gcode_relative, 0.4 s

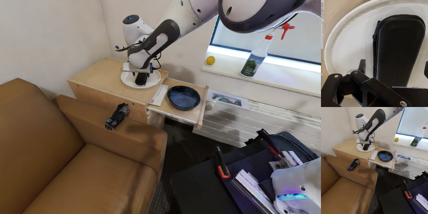R 768 262 43, 31 -15 -94, 41 91 -1, 89. Camera 66 415 488, 65 -28 -71, -34 -94 6

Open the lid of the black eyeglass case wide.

G91 G1 X1.2 Y0.1 Z-1.9 A0.0 B0.0 C0.0 S89.4
